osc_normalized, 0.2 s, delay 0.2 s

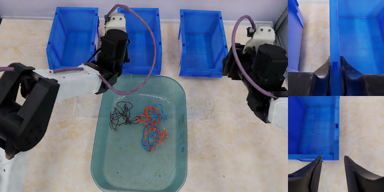R 452 -284 146, 93 2 -36, 0 -100 -6, 40. L 552 71 82, 94 -2 -34, -1 -100 3, 11. Camera -3 4 725, 49 -3 -87, 0 -100 3

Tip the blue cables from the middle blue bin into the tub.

[0.000, 0.000, 0.000, 0.000, 0.000, 0.000, 0.08, 0.000, 0.003, 0.000, 0.000, 0.000, 0.000, 1.00]
